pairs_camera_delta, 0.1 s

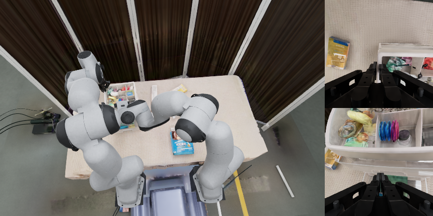R -280 38 1204, -32 -3 95, 93 -16 31, 1. L -397 -123 1198, 1 46 89, 98 -16 7, 5. Camera 1226, -2 -48 -88

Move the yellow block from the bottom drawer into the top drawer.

R: position x=-14 y=-3 z=+8 rotation rx=+0.5 ry=+0.4 rz=+0.1 grip=-1 | L: position x=+7 y=+5 z=+5 rotation rx=-0.8 ry=+0.5 rz=-0.5 grip=-5
